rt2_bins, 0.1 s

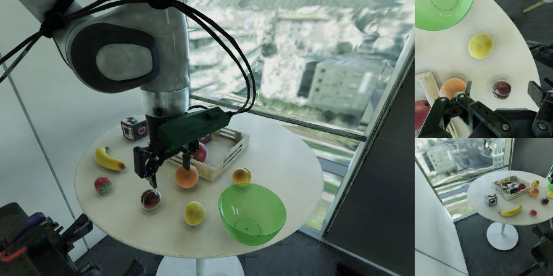R 418 -143 134, 0 0 -100, -98 21 0, 88. Camera 160 -414 449, 72 48 -50, 57 -82 2

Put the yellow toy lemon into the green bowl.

0 128 124 124 129 128 134 0
